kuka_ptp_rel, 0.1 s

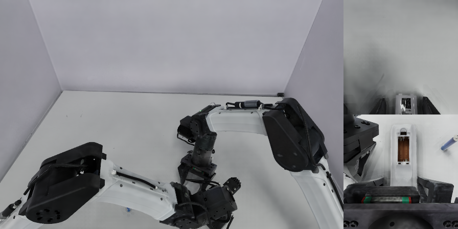R joints 44 134 101 -67 -25 72, 239 -71 16, -42 19 -89, 50 87 -4, 64. L joints -79 134 91 -8 -22 -21, 169 -148 15, 47 -50 -73, -77 -64 -5, 41. Camera -165 1 671, 76 0 -66, 1 -100 2

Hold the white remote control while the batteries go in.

R: PTP_REL {A1 -0.03, A2 -0.03, A3 -0.03, A4 0.07, A5 0.04, A6 0.00}
R: GRIP(64.5)
L: PTP_REL {A1 0.01, A2 -1.23, A3 0.68, A4 -1.80, A5 0.00, A6 -0.02}
L: GRIP(42.0)
